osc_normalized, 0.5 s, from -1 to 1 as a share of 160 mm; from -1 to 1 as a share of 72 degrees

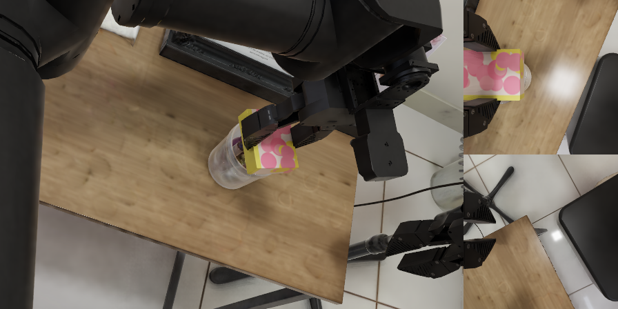R 306 -259 151, 0 0 -100, 50 87 0, 21. L 415 -47 125, 1 0 -100, -34 94 -1, 60. Camera 79 241 715, 42 -34 -84, 16 -89 43

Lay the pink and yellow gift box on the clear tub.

[0.000, 0.000, 0.000, 0.000, 0.000, 0.000, 0.62, 0.001, 0.002, -0.052, 0.000, 0.000, 0.000, 0.19]
